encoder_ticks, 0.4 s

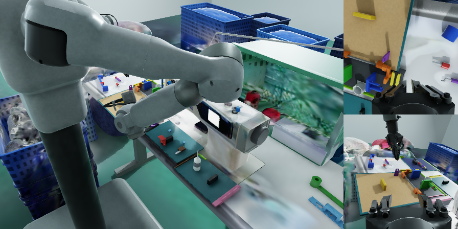R joints 11 48 -112 120 42 14 43, 318 69 123, 48 79 -37, 88 -42 23, 58. L joints 134 18 -67 -101 49 -24 23, 442 377 86, 29 -15 -95, -21 95 -22, 13. Camera -124 -763 711, 50 65 -58, 80 -61 0
2172,2596,779,3409,2521,2212,2540,58,3572,2248,1285,899,2608,1776,2305,13

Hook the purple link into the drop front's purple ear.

2172,2596,779,3409,2521,2212,2540,58,3573,2257,1275,1043,2432,1660,2286,13
